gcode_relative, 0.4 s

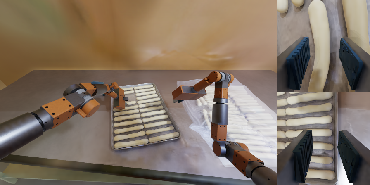R 603 -248 223, 41 28 -87, 19 -96 -21, 28. L 758 111 60, 47 -36 -80, -88 -11 -47, 33. Base. Camera 57 0 730, 78 1 -63, 0 -100 0

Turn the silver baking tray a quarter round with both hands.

T1 G91 G1 X0.0 Y0.0 Z0.0 A0.0 B0.0 C0.0 S27.1
T2 G91 G1 X-15.7 Y-6.4 Z40.9 A0.3 B-0.8 C-0.4 S33.6
